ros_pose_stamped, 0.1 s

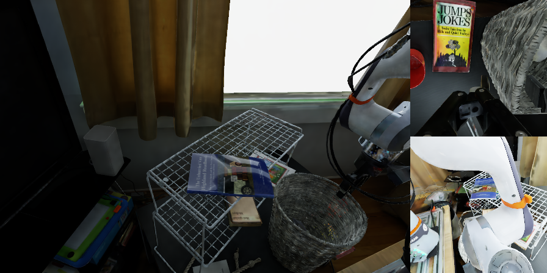R 307 -207 261, -3 27 -96, -13 95 27, 50. Camera 26 450 871, 73 -30 -61, -34 -94 5
pose: {position: {x: 0.3067, y: -0.2067, z: 0.2615}, orientation: {x: 0.065, y: -0.989, z: -0.136, w: 0.006}}
gripper: {position: 0.0499}

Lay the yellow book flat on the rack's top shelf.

pose: {position: {x: 0.3089, y: -0.2282, z: 0.3157}, orientation: {x: 0.061, y: -0.988, z: -0.140, w: 0.010}}
gripper: {position: 0.0505}
